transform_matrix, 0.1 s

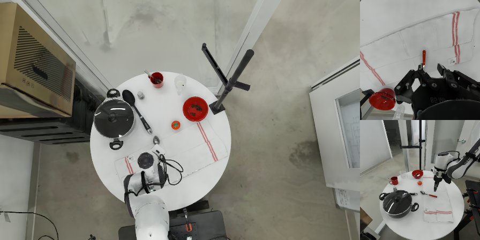R 525 16 140, 2 0 -100, 7 100 0, 51. Camera 470 -126 1424, 20 -3 -98, -16 -99 0
matrix: -0.998 0.067 0.016 0.525 0.067 0.998 0.001 0.016 -0.016 0.002 -1.000 0.140; gripper: 0.051

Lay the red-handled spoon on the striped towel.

matrix: -0.999 0.048 0.013 0.550 0.048 0.999 0.002 0.006 -0.013 0.002 -1.000 0.113; gripper: 0.050
